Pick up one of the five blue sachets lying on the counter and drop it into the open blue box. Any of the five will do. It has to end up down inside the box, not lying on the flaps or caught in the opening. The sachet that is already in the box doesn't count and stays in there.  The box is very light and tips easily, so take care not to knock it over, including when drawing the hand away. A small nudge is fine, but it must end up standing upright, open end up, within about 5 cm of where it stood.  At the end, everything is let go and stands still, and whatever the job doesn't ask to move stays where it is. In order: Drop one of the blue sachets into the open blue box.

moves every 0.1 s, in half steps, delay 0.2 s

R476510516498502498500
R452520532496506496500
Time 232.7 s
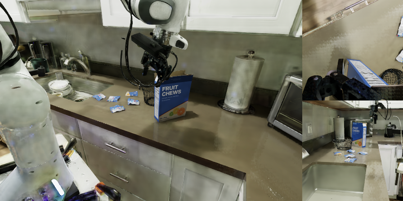C527 R503562416474596513438473574088e425461343

R454518532498506494500
R444522540498508492500
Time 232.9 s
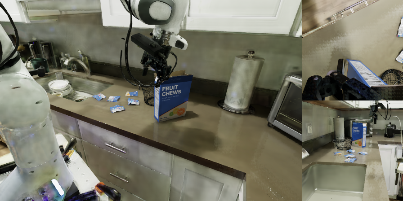C527 R501563417474596512439474575088e425461344

R438522544498508492500
R432526548498510490500
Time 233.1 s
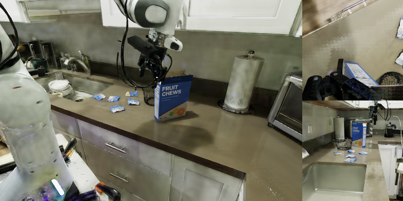C527 R497566420475596511439476575088e424461344

R428532554498510490500
R428536556498512490500
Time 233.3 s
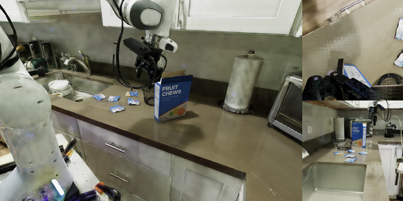C527 R493568424477597510440478577088e423461344

R430536554498512490500
R432538556498512490500
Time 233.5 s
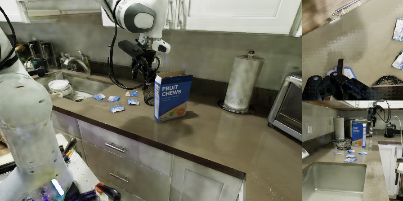C527 R488571428479597509440480578088e422461344

R434542558498512492500
R438544558498512492500
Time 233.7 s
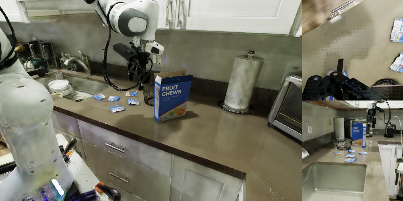C527 R483574432482598508442483579088e421461345

R442550560498512492500
R446554562496512492500
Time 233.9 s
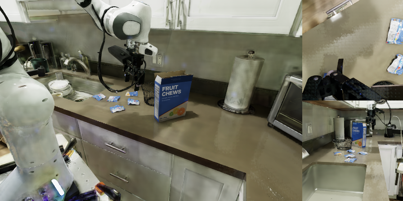C527 R478577436484598508443485581088e421461346

R448556562496512492500
R450560562496512492500
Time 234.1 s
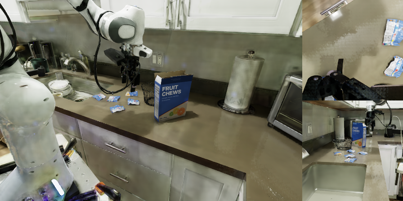C527 R473581440486599507445486582088e421461348

R454564562494512492500
R456564560494510490500
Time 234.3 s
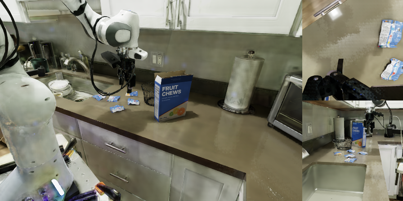C527 R469585445488599507447488584088e422461352

R460568560494510490500
R462568562494510490500
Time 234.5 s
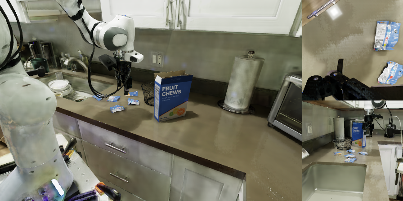C527 R465590449490599506449490585088e424462356

R464568564494510492500
R468572562496510492500
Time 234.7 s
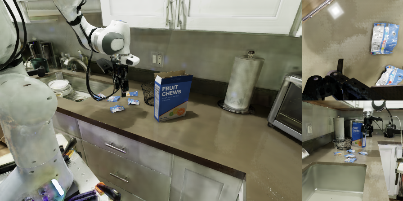C527 R461595452493600504450493586088e426463360

R474572558496510494500
R478566552496508494500
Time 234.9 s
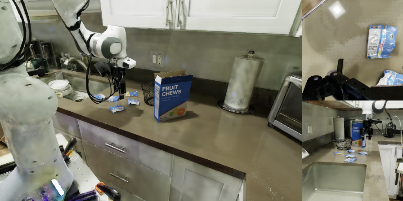C527 R458600455495600503452495587088e428464365

R484556546496508494500
R490540538498506496500
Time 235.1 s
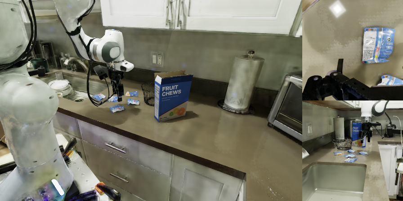C527 R456605458496600502453497588088e430466370

R494532532500506496500
R498528524
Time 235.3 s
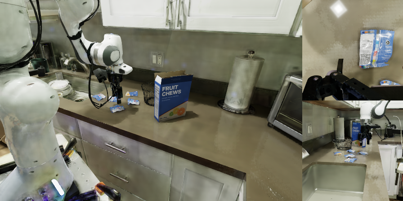C527 R455609460497600501455498589088e432467373

R500524520
R500522518500502496500
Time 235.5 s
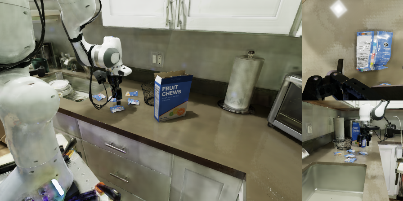C527 R454611461498600501456498590088e433468376

R502520518498502496500
R502520518
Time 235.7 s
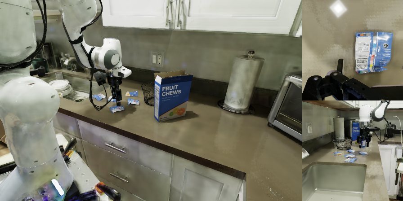C527 R454613462498600501456498590088e434469377

R502520518500504496500
R502518516
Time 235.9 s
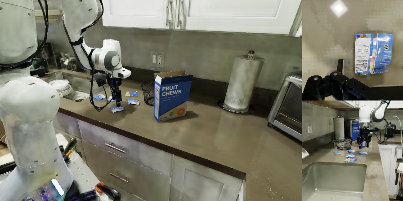C527 R454614462498600500456499590088e434469378

R504512514
R504506514
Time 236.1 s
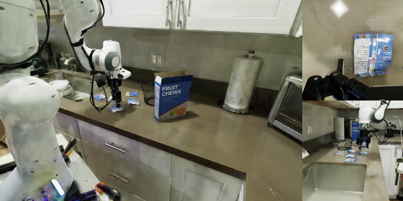C527 R454616462499600500457499590088e435470379

R506502514
R506500512
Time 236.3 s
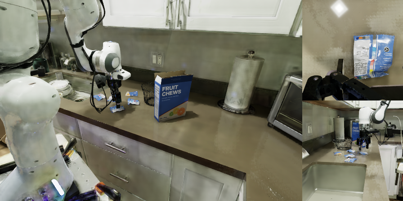C527 R454617462499600500457500590088e435470380

R504500512
R502500510
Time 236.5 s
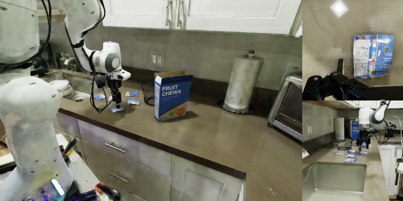C527 R454617463499600500457500590088e435471380

R502500506
hold
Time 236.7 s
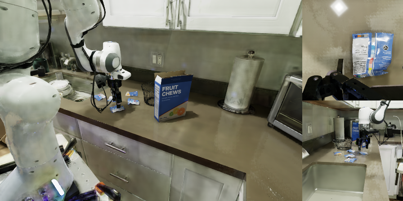C527 R454616464500600500457500590088e435471381

hold
hold
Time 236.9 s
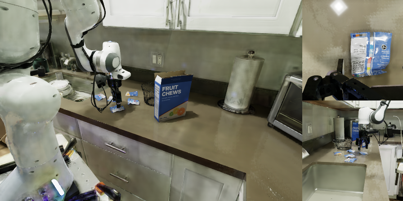C527 R454617464500600500457500590088e435471381

hold
hold
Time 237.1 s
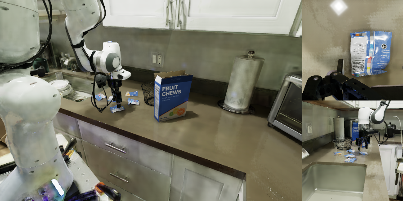C527 R454617464500600500457500590088e435471381

R498510500
R500518500
R500524498
R500526498
R500522498
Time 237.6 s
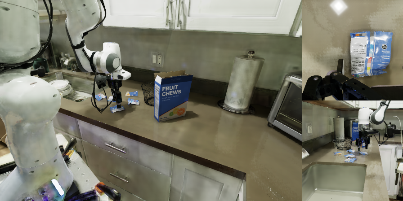C527 R454619464500600500457500590088e436472382

R498520500
R498518500
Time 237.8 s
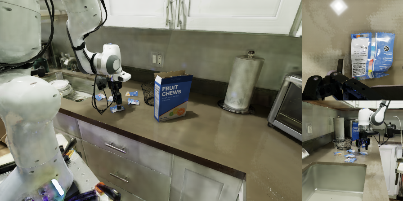C527 R454620464500600500457500590088e436472383

R500514502
R500512502
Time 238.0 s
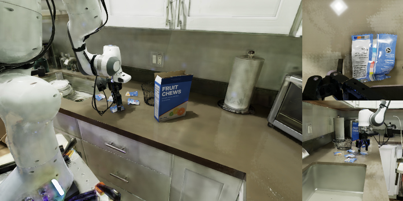C527 R454621464500600500457500590088e436473384

R500508502
R500506502
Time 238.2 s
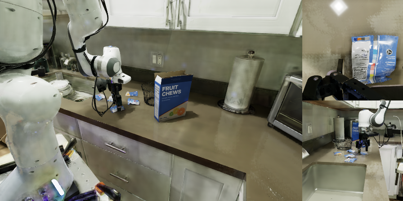C527 R454622464500600500457500590088e437473385

hold
hold
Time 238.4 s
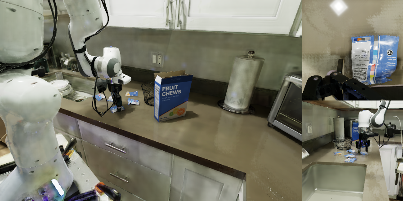C527 R454623464500600500457500590088e437474385

hold
R500500500500500500460
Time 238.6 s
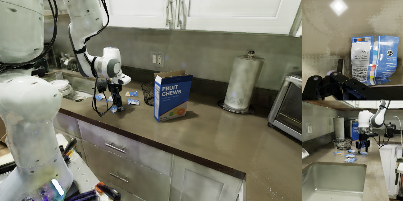C527 R454623464500600500457500590088e437474385

R500500500500500500460
R500500500500500500460
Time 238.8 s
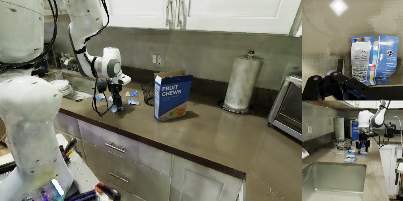C527 R454623464500600500457500590081e437474385

R500500500500500500460
R500500500500500500460
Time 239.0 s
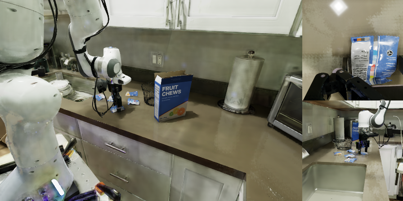C527 R454623464500600500457500590067e437474385

R500500500500500500460
R500500498498500500460
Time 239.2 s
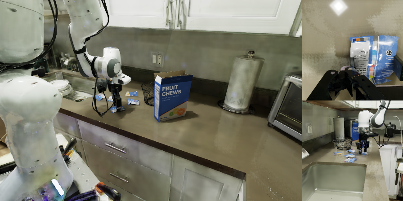C527 R454623464500600500457500590056e437474385

R500500498498500500460
R500500498498500500460
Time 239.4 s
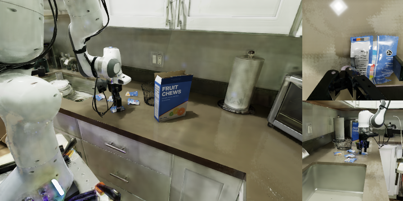C527 R454623464500600500457500590056e437474385

hold
hold
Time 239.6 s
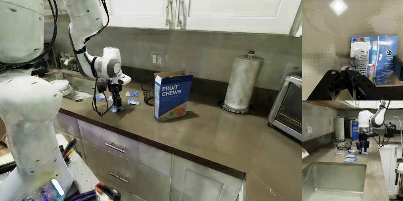C527 R454623464500600500457500590056e437474385

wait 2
R500478498
R498458496500502500490
R500416490508516504490
R498378480516530506490
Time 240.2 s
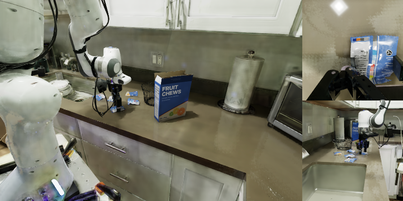C527 R454623464500600500457500590056e437473385

R502352464522540510490
R504342442524544512490
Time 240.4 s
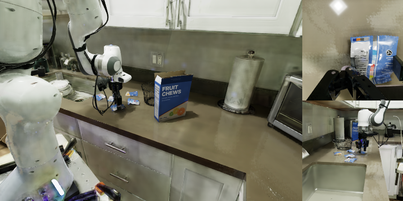C527 R455615466499600504465496594056e434470380

R513344424524544514490
R517352412524542516490
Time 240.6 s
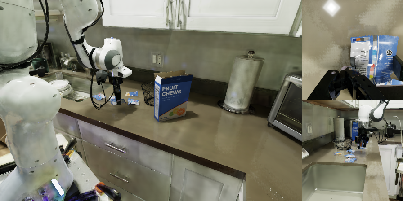C527 R456606466497600509475491596056e431467373

R527362404526542518490
R533368400526542518490
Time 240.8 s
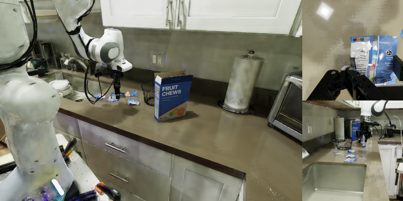C527 R458595462494599515487485598056e426463363

R539376398526542520490
R543382398526540520490
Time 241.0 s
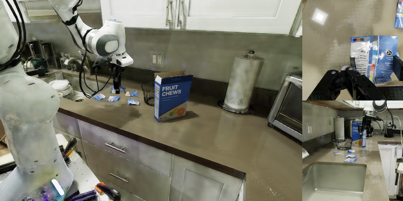C527 R461586457492597521500479598056e421461352

R547390398526540522490
R551398400526540524490
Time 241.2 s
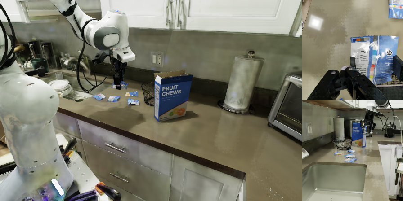C527 R465577451490596527512474596056e417461343

R557406402526540526490
R561410404526540528490
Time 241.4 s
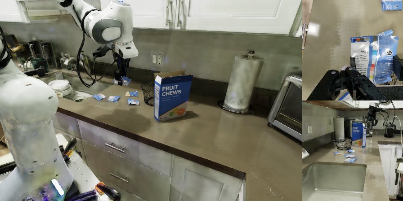C527 R470569444488594533524471592056e413462334

R557424416522536526490
R552436428520532526490
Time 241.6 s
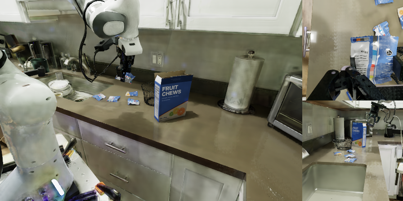C527 R476562437485591539536468588056e409463328

R548446444518530524490
R552450454518528524490
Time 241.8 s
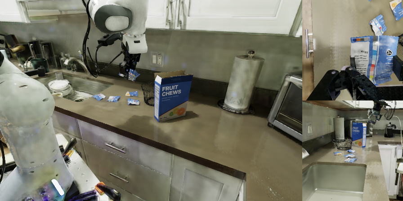C527 R481557430484588544545467583056e407465324

R560452460518528524490
R562454462518528524490
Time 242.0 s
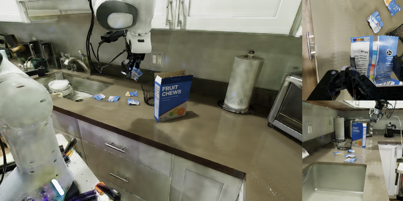C527 R485554426482586548553467578056e406465323

R570458466516528526490
R578464471516526528490
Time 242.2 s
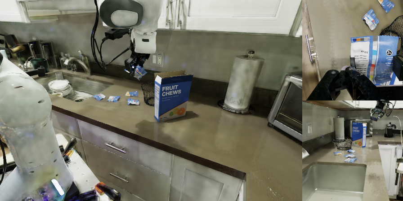C527 R490550422481583553560467573056e406465322

R582468475514526528490
R590476481514526528490
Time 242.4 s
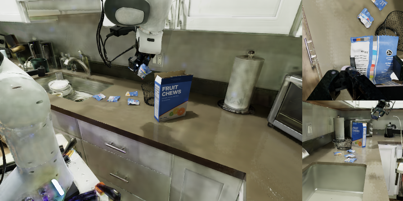C527 R495548419480580557567469568056e408465323

R596480487514526528490
R596484491514524528490
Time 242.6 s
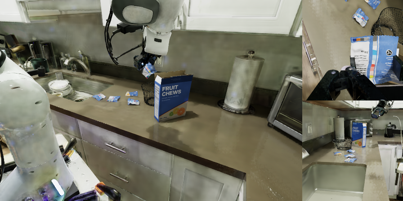C527 R503545415478576561574472561056e412464325

R600490497514524530490
R604494503512524530490
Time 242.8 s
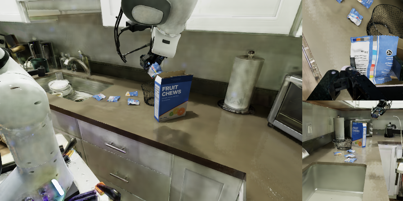C527 R508545414477574564578475557056e415463328

R604498509512522530490
R604504517512520530490
